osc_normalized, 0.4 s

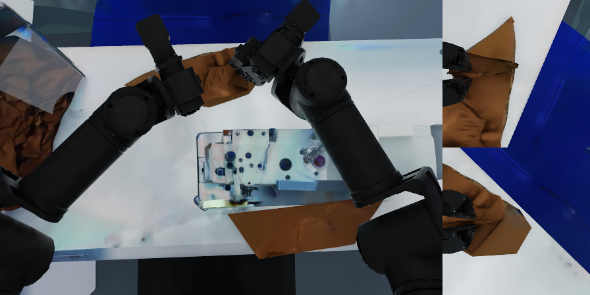R 599 -44 58, 22 16 -96, -63 -72 -27, 9. L 550 96 66, 28 9 -96, 43 -90 4, 9. Camera 321 20 862, 11 -3 -99, 0 -100 3

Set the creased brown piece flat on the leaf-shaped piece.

[-0.002, 0.005, -0.023, -0.081, -0.012, -0.014, 1.00, 0.001, -0.014, -0.025, 0.016, -0.010, 0.028, 1.00]
